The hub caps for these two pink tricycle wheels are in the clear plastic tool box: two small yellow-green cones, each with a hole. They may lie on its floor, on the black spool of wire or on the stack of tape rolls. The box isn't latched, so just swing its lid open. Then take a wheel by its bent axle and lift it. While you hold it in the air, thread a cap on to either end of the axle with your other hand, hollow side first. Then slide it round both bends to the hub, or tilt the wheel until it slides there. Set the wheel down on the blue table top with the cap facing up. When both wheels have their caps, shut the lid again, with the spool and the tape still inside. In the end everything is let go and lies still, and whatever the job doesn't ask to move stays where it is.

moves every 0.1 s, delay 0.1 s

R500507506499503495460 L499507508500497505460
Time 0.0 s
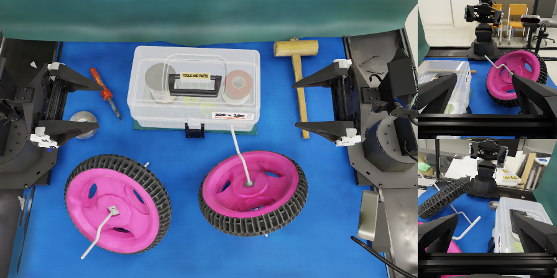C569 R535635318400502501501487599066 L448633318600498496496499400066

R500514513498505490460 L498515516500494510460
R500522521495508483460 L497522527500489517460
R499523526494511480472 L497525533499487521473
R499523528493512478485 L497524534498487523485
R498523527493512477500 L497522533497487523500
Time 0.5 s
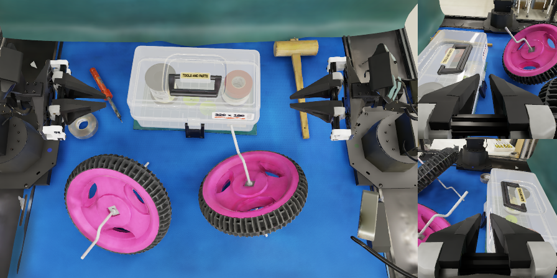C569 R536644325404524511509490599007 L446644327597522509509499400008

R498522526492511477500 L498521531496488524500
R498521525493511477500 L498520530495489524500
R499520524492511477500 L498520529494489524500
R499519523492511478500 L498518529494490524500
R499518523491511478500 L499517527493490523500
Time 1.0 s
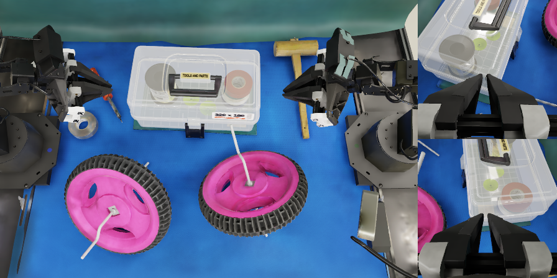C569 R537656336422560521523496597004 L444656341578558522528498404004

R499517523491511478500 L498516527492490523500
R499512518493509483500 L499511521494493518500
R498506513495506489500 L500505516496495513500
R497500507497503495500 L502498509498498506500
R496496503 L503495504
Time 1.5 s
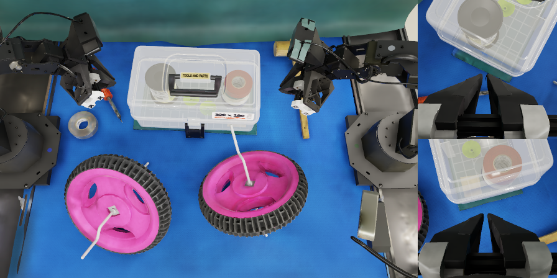C569 R538665343446581522535498594004 L442665349554581523540499408004

R496494501 L504492502
R497493501 L504492501
R496493501 L504491501
R497493501 L504492501
R497494500 L503493501
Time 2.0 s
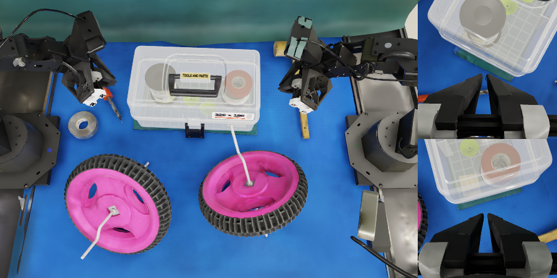C569 R538665344447582521536499593004 L442665350552582523540499409004

R499496500 L502495500
R500498500 L501496500
hold
hold
hold
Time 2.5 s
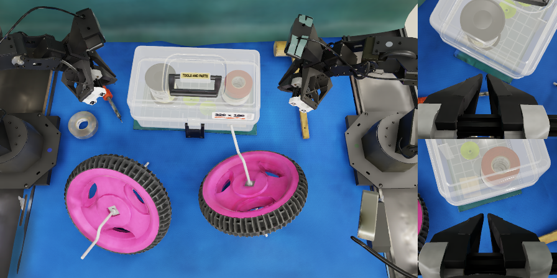C569 R537664344446581522536499593004 L443663350553582523540500408004

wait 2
R498509501 L500510500
R497519502 L501520500
R495534503 L500535500
R496546504500501498500 L498546499
R492540504 L502541499
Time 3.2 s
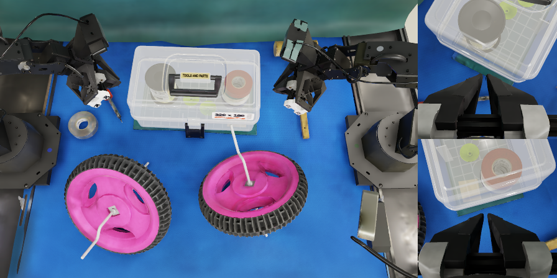C569 R535669345445580522536499593004 L444669351555580523540499408004

R489531503 L507531498499501501500
R488518501499499499500 L510519497
R488509500 L511512496499502502500
R489503500 L509507496
R491502499500498500500 L508503498500502500500
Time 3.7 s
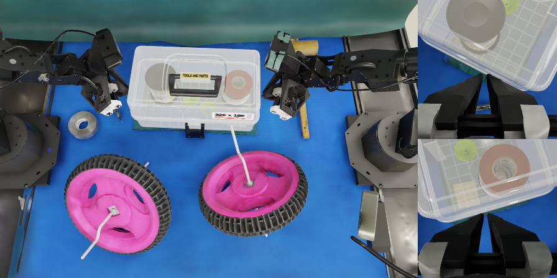C569 R531678347446581522536499593004 L448678351554581522539500408004

R494501498 L506500498
R494498499 L506499498
R494497499 L506499498
R493497499 L506499499
R493497499 L506499498
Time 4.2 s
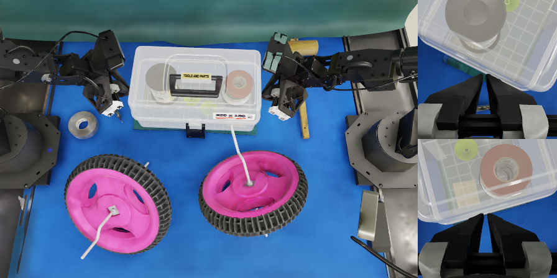C569 R530679347447582521535499594004 L448679351553582522538500407003

R494498499 L506498498
R493496499 L506498498
R493496499 L505499498
R494497499 L506498498
R494492499502499502500 L506494498501502499500
R494488499503498502500 L506489499502504498500
R494474502505495503500 L506475501506509498500
R494460503507493505500 L505461505509512497500
R495453514508494506500 L505455515510511495500
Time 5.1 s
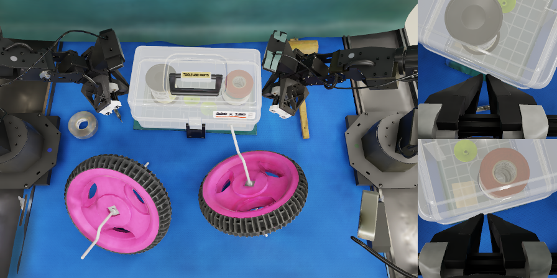C569 R530676347447582522532495595003 L448675351554582521530505405002

R496453523507495507500 L506454524509509494500
R497457533506497507500 L507459533507506494500
R498462538506498507500 L507463538506505494500
R499470542505498507500 L507471542504504493500
R499476544505498507500 L507477544503504493500
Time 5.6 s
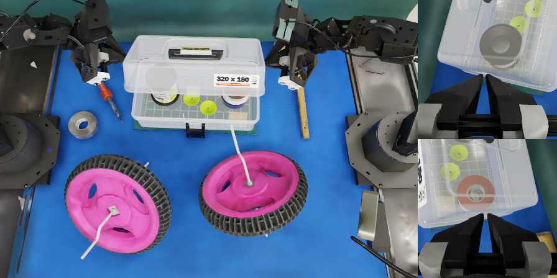C569 R530660360440576526524486596003 L449659364561576524516518403002

R499485547503501505500 L507486546501501495500
R500493548501503503500 L507492547501498496500
R501502547501504501500 L507502546500497498500
R500507546501504501500 L506507546500497499500
R501512539500503500500 L505511539500497499500
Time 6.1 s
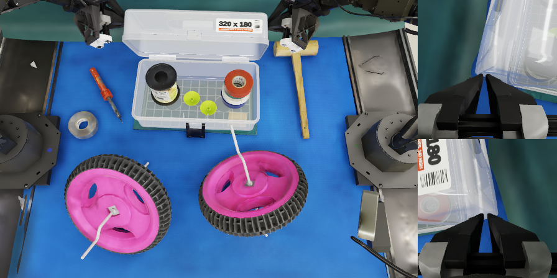C569 R532655381437571532525480595003 L451656386564572527515522404002

R501514532500503500500 L504514531
R501515524 L503514523500498499500
R502515520 L502514519
R501511513500501501500 L503510513
R500507509 L503507509500499499500
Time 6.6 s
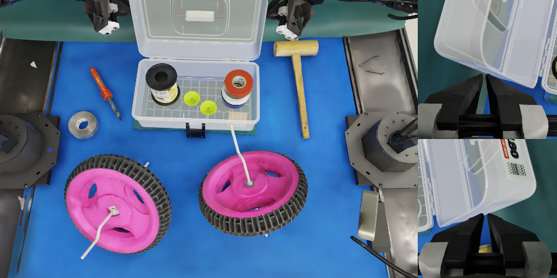C569 R533662394439572534527479594003 L451662398563572529517524404002

R498504503 L504502503
R497502499 L504500499
R500500497 L501499497
R504500496500501501500 L497500495
R508502492 L492501493
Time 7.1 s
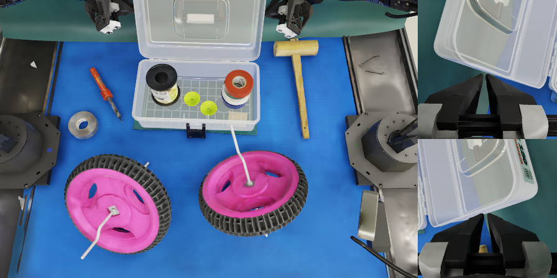C569 R534663396439571535528478593003 L451663400562572530518525405002

R513503489 L488502491499498499500
R512502490 L487500492
R511501493 L488500494
R507502494 L492500495
R505501495 L495501496
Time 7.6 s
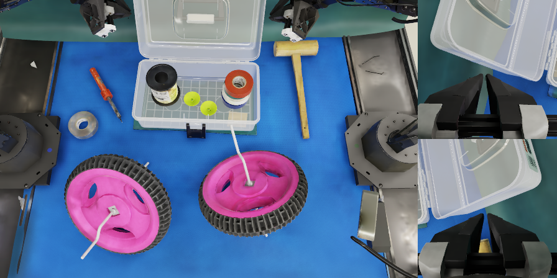C569 R537664394439571535529478593003 L448664399563572531518525405002

R503500496 L497500496
R503501496 L497500496
R503500497 L497500496
R502501496 L496500497
R502501497 L498500497
R501501498 L498501498
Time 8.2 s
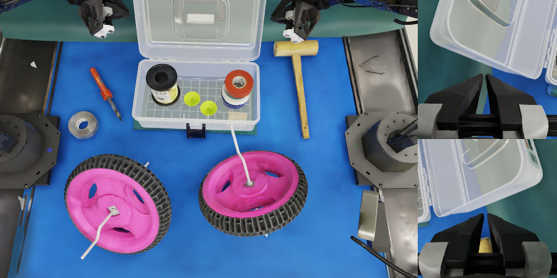C569 R538664393439571535529479593003 L447664398563572531519524405002

hold
hold
hold
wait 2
R500495488 L500495487
R499491476 L498491475
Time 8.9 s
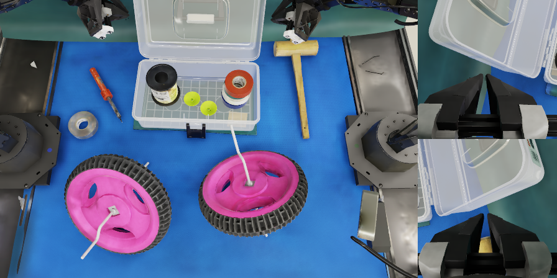C569 R538664392439571535529479593003 L446664397563572531520524405002

R496486458 L499485458
R493484446 L500483446
R493482443498501501540 L509488449497507506540
R494481445495504503540 L519495456492512511540
R495481451489508506540 L527504469489515518540
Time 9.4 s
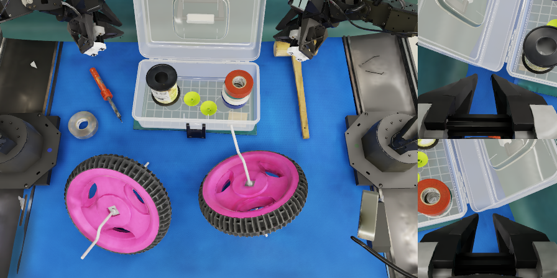C569 R537657374439570536535483592026 L447658379561574527517520404025

R496481454484510508526 L533505478488516521523
R496481457481512509513 L536508482489516524511
R495481457480513510500 L537508483490515525500
R495481456480512510500 L538508483493514526500
R495480456480511509500 L538507482495513527500
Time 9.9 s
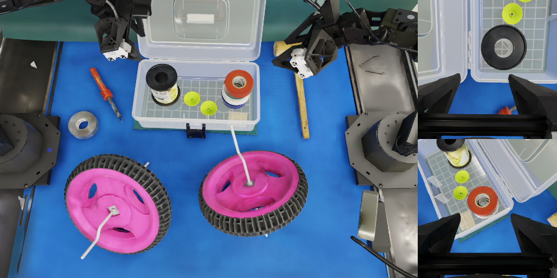C569 R535647354434569530554516583060 L460661369536593500492503400058

R495484466485508506500 L539507482498511528500
R494487476490505505500 L539507481501509529500
R495492488496502502500 L541507480506506529500
R495495495 L542506479509504529500
R495497499 L534518483509503522500
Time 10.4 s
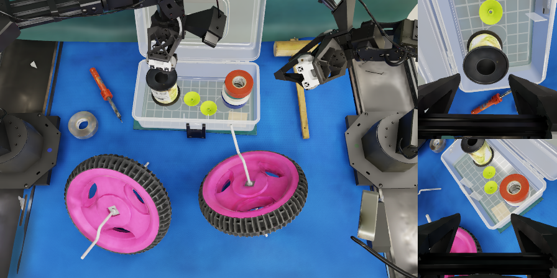C569 R535643341431568524560537571060 L476664361492600496481495402058

R495497500 L524530488508501515500
R495497500 L513540496506500506500
R495497500 L507546501504500502500
R496499499 L503538501
R497500499 L501530500
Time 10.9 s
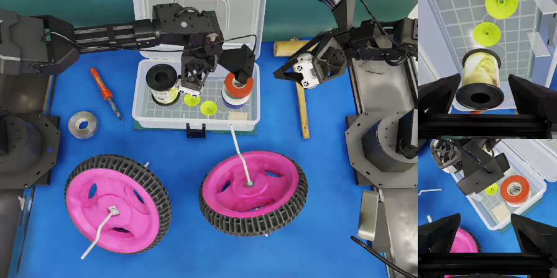C569 R534642341431568524560536571060 L484679356476597504481499402058

L500516500
L500507500
hold
hold
hold
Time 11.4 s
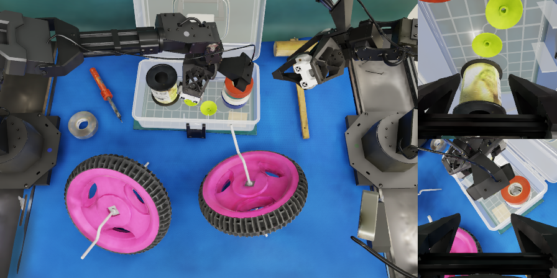C569 R533642341431568524560536572060 L484685357476597504480499402058

hold
hold
hold
hold
hold
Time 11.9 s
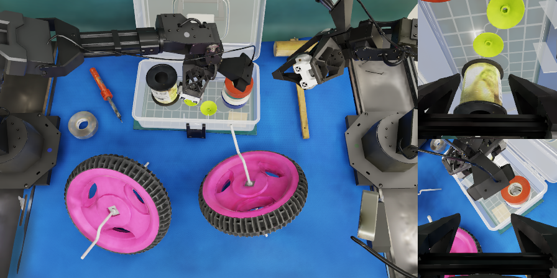C569 R533642341431568524560536572060 L484685357476597505480500402058

hold
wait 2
L500508500
L500516499
L500526498
L501532497
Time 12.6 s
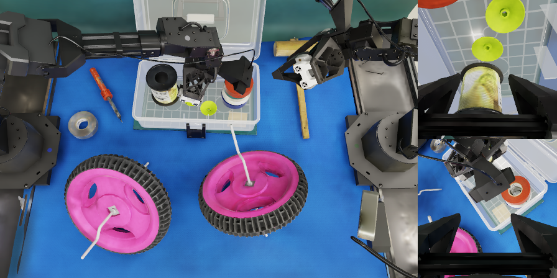C569 R533642341431568524560536572060 L484689356476597505480500402058

L500530497
L500527497
L501518498
L501512499
L500506500
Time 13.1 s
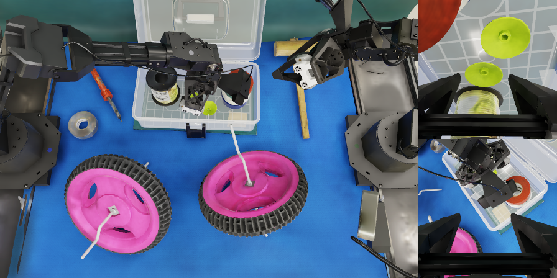C569 R533642341431568524560536572060 L484700356476597505480500402058

L500502499
hold
hold
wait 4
L500500500500500500479
L500500500500500500478
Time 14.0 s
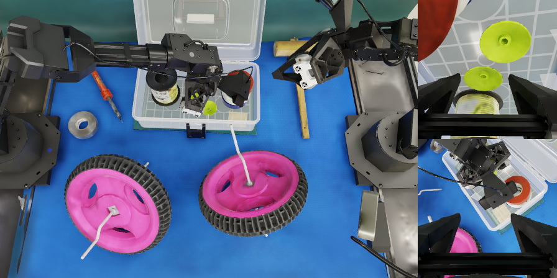C569 R533642341431568524560536572060 L484701355476597505480500402054

L500500501500500500487
L500500500500500500495
L500500500499500500495
L500500500500500500495
L500500501500500500505
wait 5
L500487501
L500474501
L502454500
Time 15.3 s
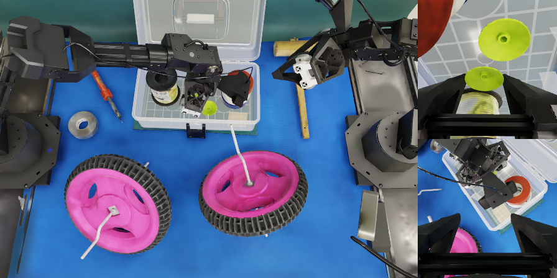C569 R533642341431568524560536572060 L483700355474596505480499402042

L504437501500501497500
R494499499496502506500 L505427500501501496500
R489497498493504512500 L504426501501500496500
R482497497488507519500 L505434497503498488500
R478498497485509523500 L506442494505497480500
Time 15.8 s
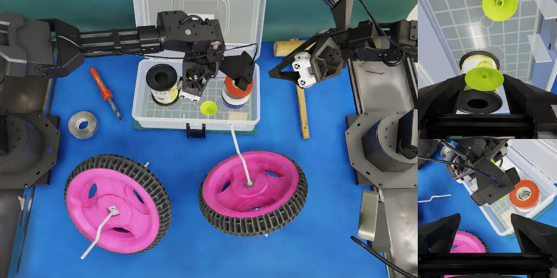C569 R530640340425562522557545568060 L483679356473596505481500402042

R475497498483510525500 L507454490506495472500
R474498498483510525500 L505465486505495469500
R473497496482511524500 L505471485504494467500
R472497495482511523500 L505473485503494467500
R471497495482513523500 L506473485502493467500
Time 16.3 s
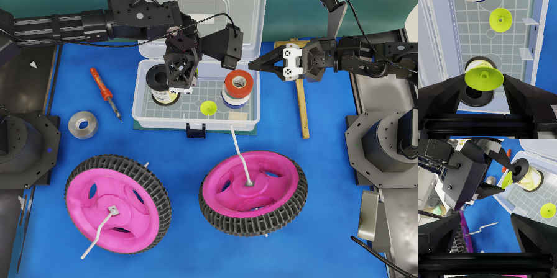C569 R518637339409534523541580544060 L485663352512599511492512401042

R471497496483514522500 L506474485501493467500
R471497497484517522500 L505474485500494467500
R470496497485519521500 L505475485498494467500
R476494497490516517500 L505474486497494467500
R483493498494512513500 L505474485495495467500
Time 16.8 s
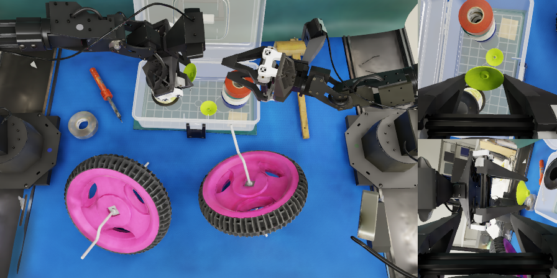C569 R503635336408510539517597514060 L487654346555582515509512401042

R492495502497507507500 L505474484494496467500
R497497501499503503500 L505475485493496467500
R500498501 L505475484492497468500
R500497500 L504475485491497468500
R501498500 L504474484490498468500
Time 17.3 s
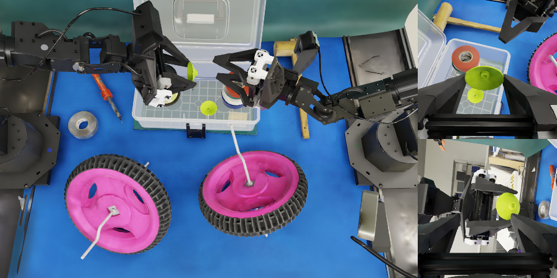C569 R500634336411505546510599508060 L489644340586549513518495402042

R501498500 L504474485489499469500
R501498500 L503479487491500475500
L501485490494501482500
L501492493497501490500
L501497496499501496500
